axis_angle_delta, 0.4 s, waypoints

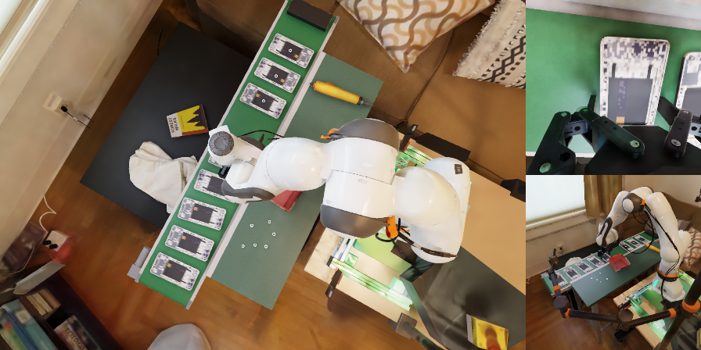R 555 134 254, 0 0 -100, -12 99 0, 89. Camera 374 217 1407, 5 -8 -100, -85 -52 0

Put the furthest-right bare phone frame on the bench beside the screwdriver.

position: 0.3 0.1 0.1; rotation: 0.72 -0.58 0.37 0.2
